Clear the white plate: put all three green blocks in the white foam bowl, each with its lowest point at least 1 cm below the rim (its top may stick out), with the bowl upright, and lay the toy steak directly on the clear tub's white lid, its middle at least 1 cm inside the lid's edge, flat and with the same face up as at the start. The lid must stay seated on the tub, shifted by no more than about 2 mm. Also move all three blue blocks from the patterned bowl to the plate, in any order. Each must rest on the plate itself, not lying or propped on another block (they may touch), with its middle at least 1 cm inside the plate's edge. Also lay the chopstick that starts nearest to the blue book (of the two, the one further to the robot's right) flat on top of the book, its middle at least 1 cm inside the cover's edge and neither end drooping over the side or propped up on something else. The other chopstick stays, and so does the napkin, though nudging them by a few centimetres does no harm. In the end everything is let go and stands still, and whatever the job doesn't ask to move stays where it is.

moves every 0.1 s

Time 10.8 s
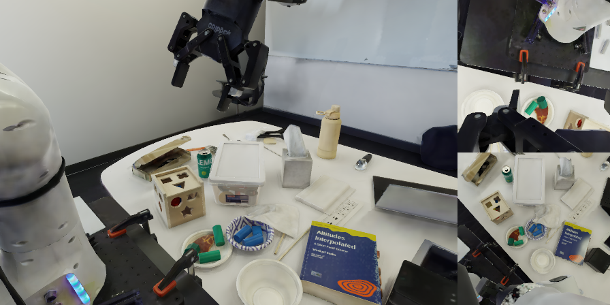C526 R489532348459591489423472557088e409453309

R505512504500501499460
R510525509500501498460
R519546516501502496460
R525562521501503496460
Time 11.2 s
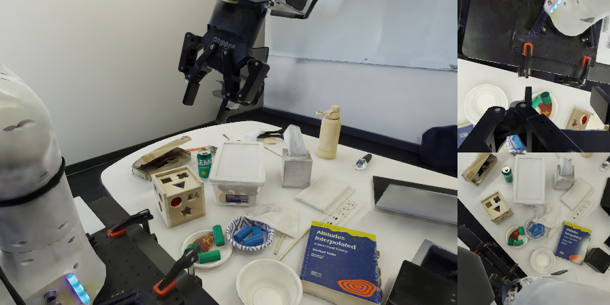C526 R492539350462592489422474557059e411452311

R529574524500504495460
R530579527500505496469
R530580529500505496479
R531579530501506496489
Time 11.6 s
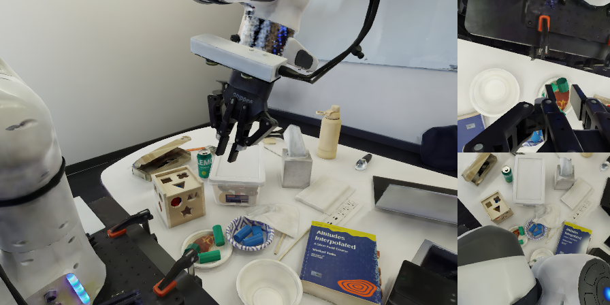C526 R501562358468594491422479559023e422449319

R532579529501506495500
R534579528500506495500
R534580527500505495500
R535581527499505495500
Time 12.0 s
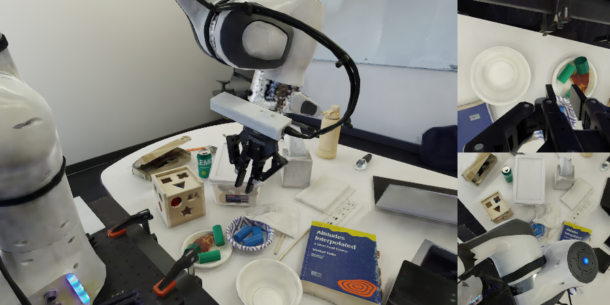C526 R509585366473596495424483563023e438449334

R536582526499504495500
R538582526499503494500
R541582527499502494500
R541583528499502494500
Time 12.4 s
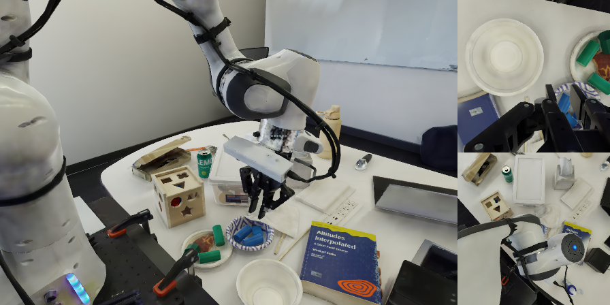C526 R517608374479598496427487567023e455456352

R542584529499501494500
R542585528499502494500
R541583526500502494500
R540579525500502495500
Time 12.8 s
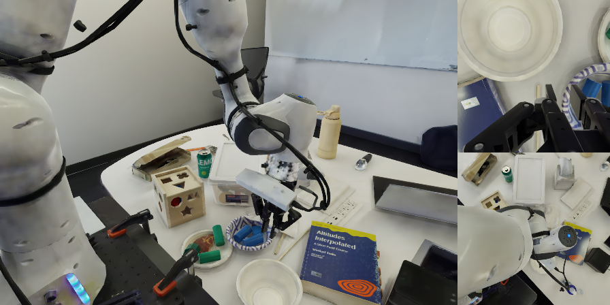C526 R526630382485599495428493569023e470471368

R534565520501501496500
R529551517501501496500
R522532512502501497500
R516516509
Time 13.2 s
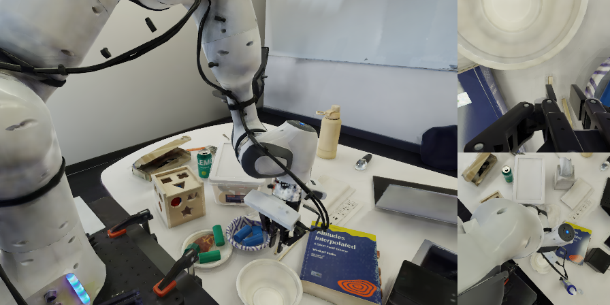C526 R532645385488599494428495570023e478484375

R512506507
R509500505
R507499505
R506500504
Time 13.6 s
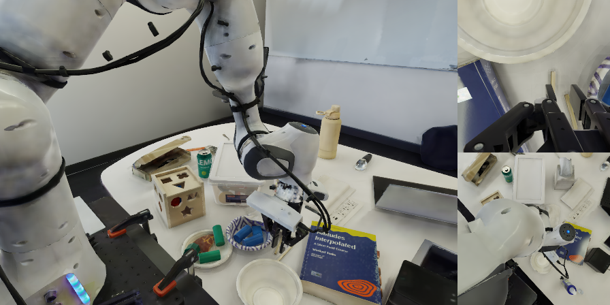C526 R534646386488599495429495570023e479485375

R504500503
R503501501
hold
hold
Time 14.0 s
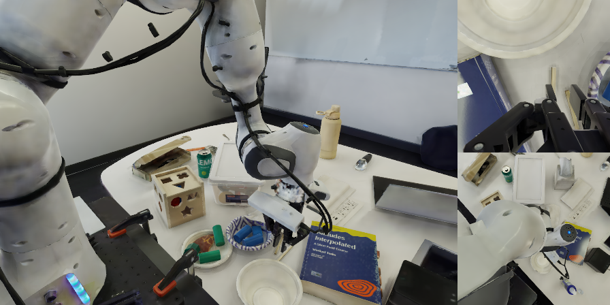C526 R535646387489599497429494570023e480485374

hold
hold
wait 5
R500502500502500498500
R500505500504500496500
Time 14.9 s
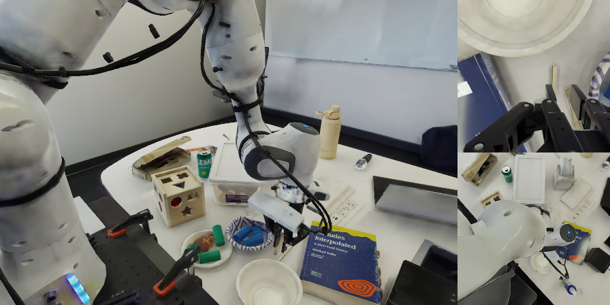C526 R535646387490599498429495570023e480486374

R498507499504500496500
R496508496504500496500
R495508495504500496500
R495506496504500497500
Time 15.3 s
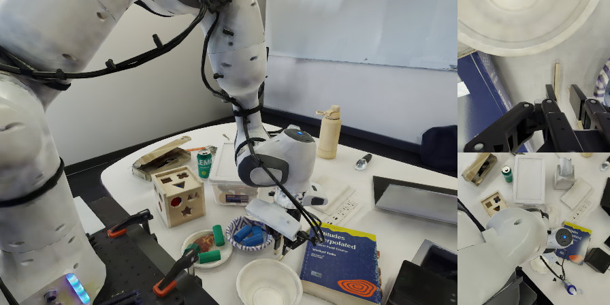C526 R536649387495600502429495570023e483487372

R495506497
R495506497
R496505498
R496506499
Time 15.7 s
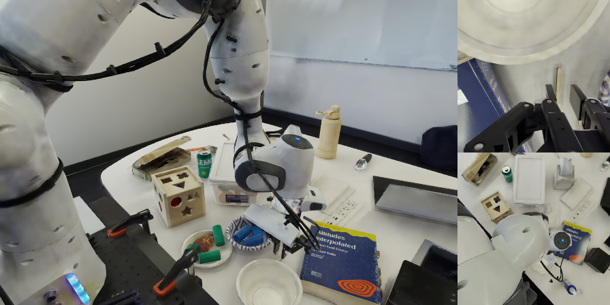C526 R535652386496600504429494570023e485489370

R496507500
R497507501
R498508501
R500509501
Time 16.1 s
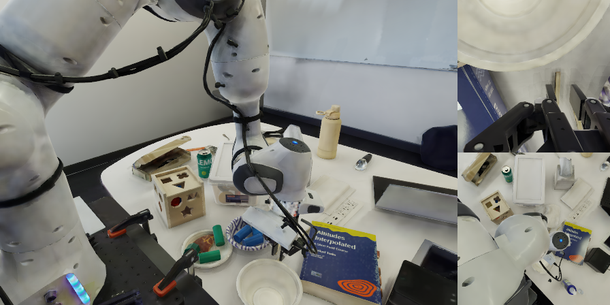C526 R534654386496600504429495570023e486490370

R501508501
R501509501
R501509501
R501508501
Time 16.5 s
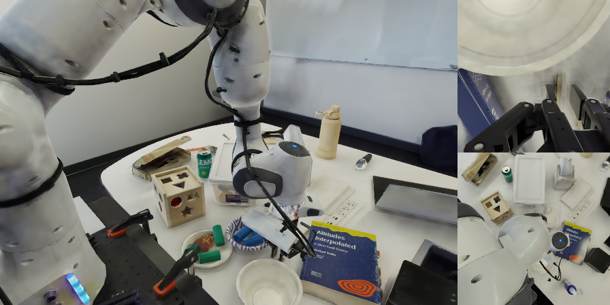C526 R534656386496600504429495570023e487492370

R501509501
R501509501
R501508501
R501508501
